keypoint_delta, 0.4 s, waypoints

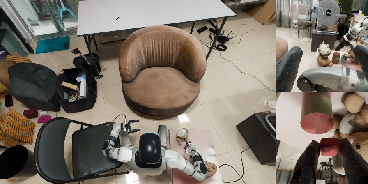R 420 1232 317, 23 87 43, -85 -3 53, 23. L -7 1073 421, 99 -15 6, 4 -13 -99, 66. Camera 1637, -1 82 57, 100 1 0

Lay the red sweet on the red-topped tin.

R505500499488497511527500487 L501500500500500504500500495
